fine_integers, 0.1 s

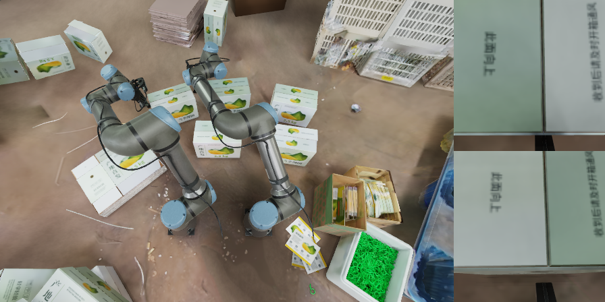R 764 168 166, -11 41 -91, 91 40 7, 0. L 643 441 168, 13 -29 -95, -91 -41 0, 0. Camera -175 -43 1151, 46 1 -89, 1 -100 0
76356,16827,16591,-15016,-23497,-4168,17,64255,44081,16840,24632,-16006,3975,2

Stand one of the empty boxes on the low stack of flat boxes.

76239,17158,16508,-15016,-23500,-4163,7,64241,44074,16827,24628,-16013,3975,37
